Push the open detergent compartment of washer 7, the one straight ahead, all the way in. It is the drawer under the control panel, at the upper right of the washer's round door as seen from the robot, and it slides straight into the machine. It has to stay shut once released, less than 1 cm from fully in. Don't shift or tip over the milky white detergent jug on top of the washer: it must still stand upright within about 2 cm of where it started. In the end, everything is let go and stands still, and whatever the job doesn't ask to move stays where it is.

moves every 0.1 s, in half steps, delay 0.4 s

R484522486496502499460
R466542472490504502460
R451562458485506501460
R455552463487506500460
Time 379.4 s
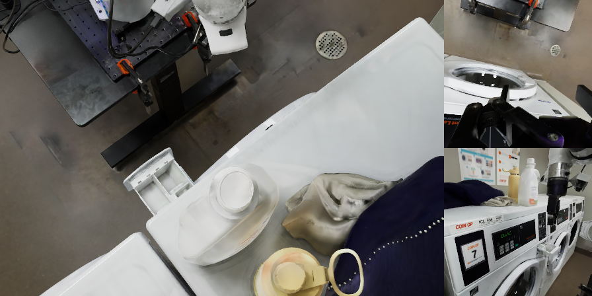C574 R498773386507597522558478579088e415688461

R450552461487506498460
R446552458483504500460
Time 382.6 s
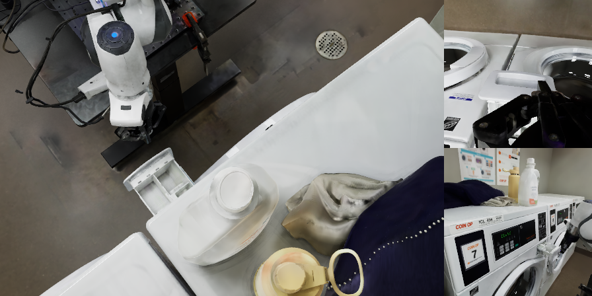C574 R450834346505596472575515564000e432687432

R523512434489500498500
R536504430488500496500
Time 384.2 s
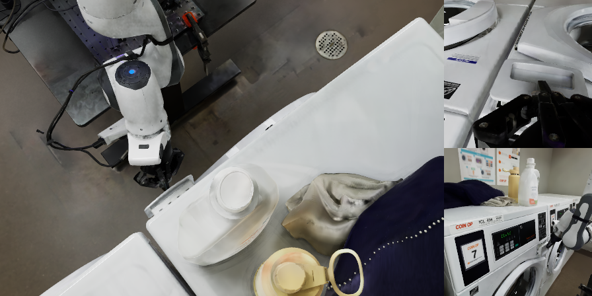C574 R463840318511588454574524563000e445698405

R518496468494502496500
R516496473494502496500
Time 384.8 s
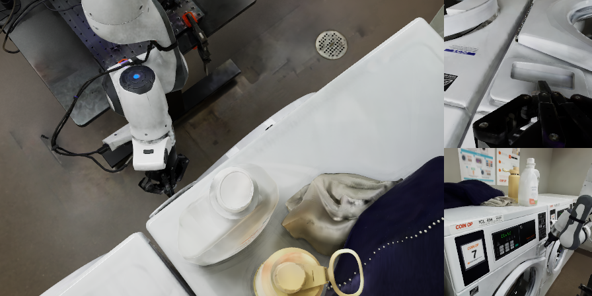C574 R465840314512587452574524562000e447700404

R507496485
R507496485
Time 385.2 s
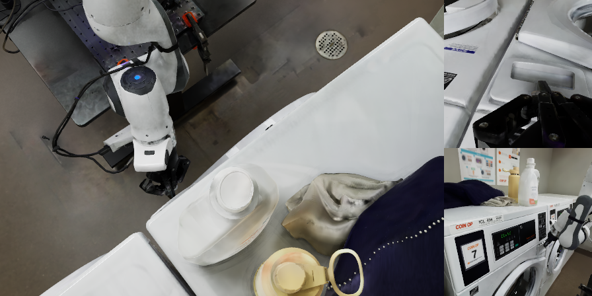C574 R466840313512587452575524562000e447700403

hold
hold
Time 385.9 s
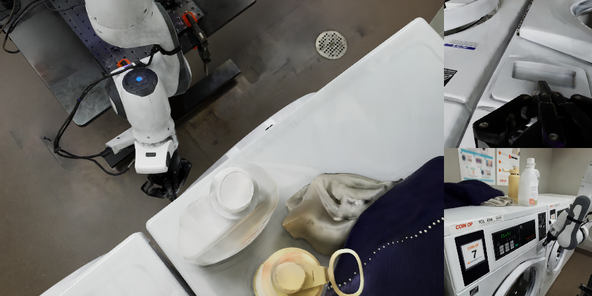C574 R467840311512586450575525561000e448701402

R464406600503500501540
R475418602506498500540
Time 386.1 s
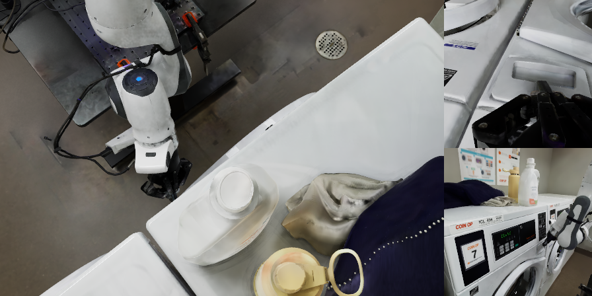C574 R467840311512586450575525561002e448701402

R482436598509496501540
R484458580511496500540
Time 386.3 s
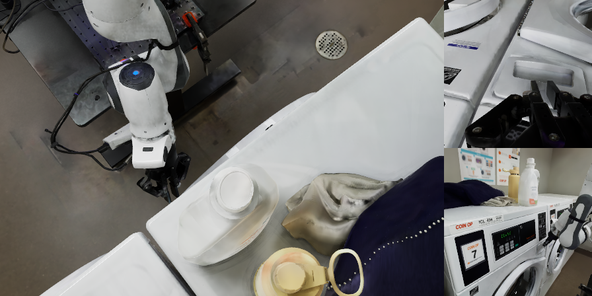C574 R465836314512585448575526560023e446698406

R490476565511496500535
R491492552510496498526
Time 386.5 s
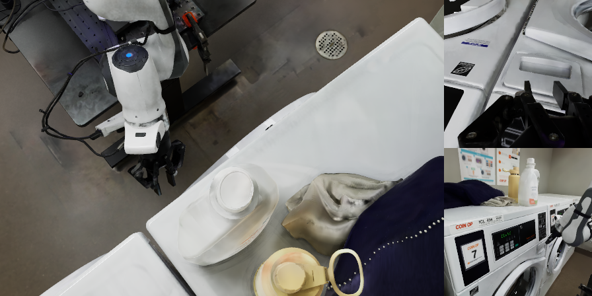C574 R463828318512584446576527559040e443693414

R490500542509496501518
R490504538509496501509
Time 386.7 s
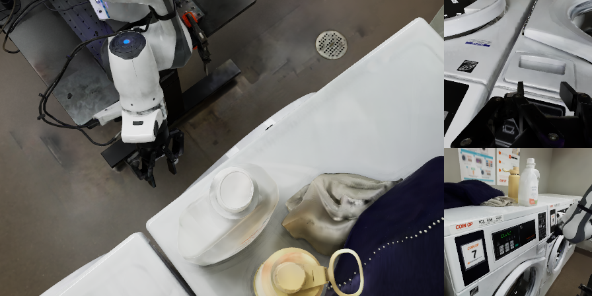C574 R462823322511584446576527559057e440690421

R491504535509496501500
R493500528506498500500
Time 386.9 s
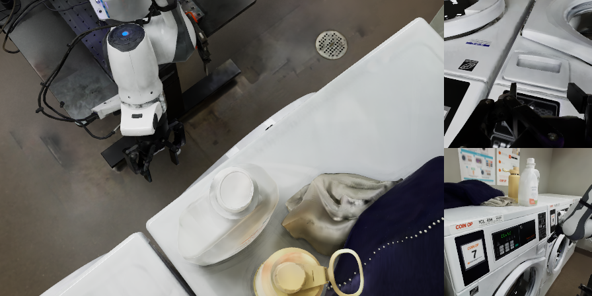C574 R462821324512584447576527559074e438688425

R494496519
R497496510
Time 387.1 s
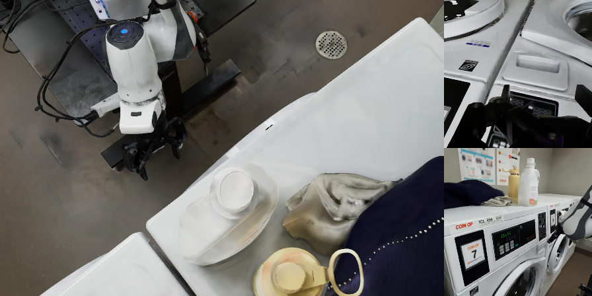C574 R462821325512584447576527559087e438688426

R499498503
hold
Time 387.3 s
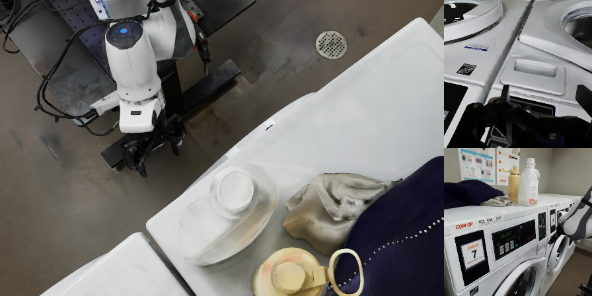C574 R461822327512585449575526560088e437688427

R501502496
R501502496
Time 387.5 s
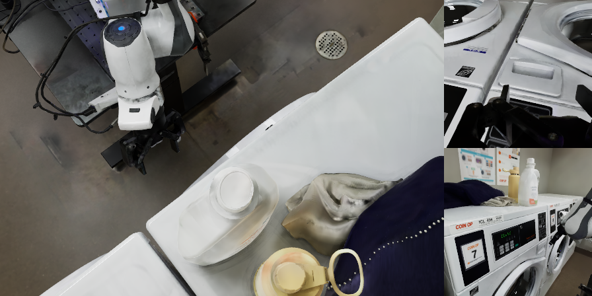C574 R461822329512586450575525561088e436687429

R501502496
R501502496
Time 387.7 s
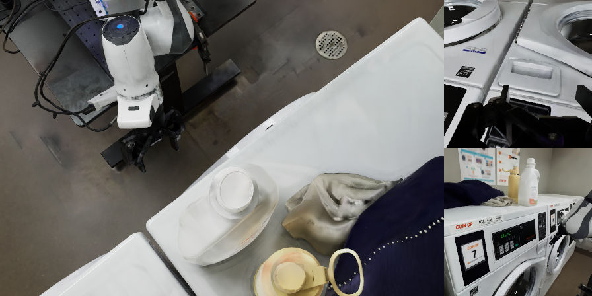C574 R461821329513586450575525561088e435687430

R501502496
R501502496
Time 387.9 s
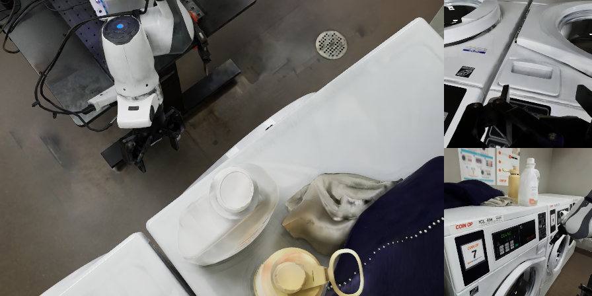C574 R461821329513586450575525561088e435687430

R501502496
R501502496
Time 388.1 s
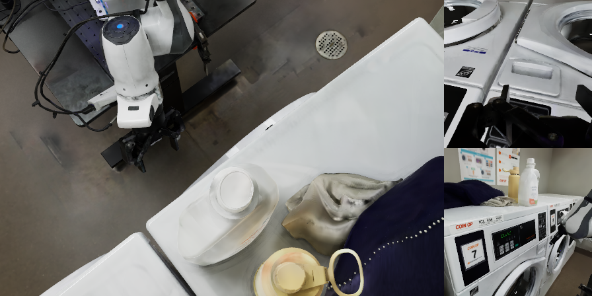C574 R461821329512586450575525561088e435687430

R501502496
R501502496
R501502496
R501502496
R501502496
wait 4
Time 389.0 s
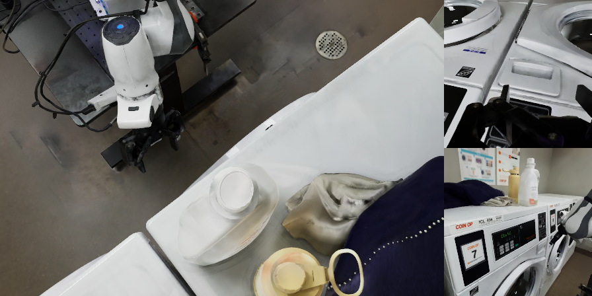C574 R460821329512586450575525561088e435687429

hold
hold
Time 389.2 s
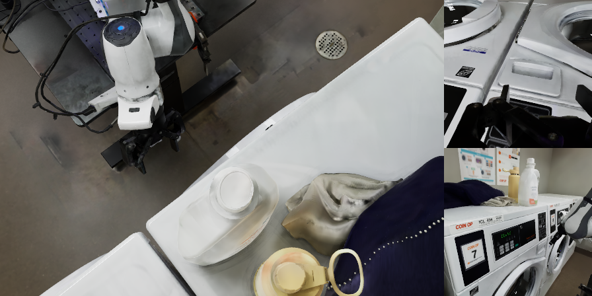C574 R461822329512586450575525561088e435687429

done
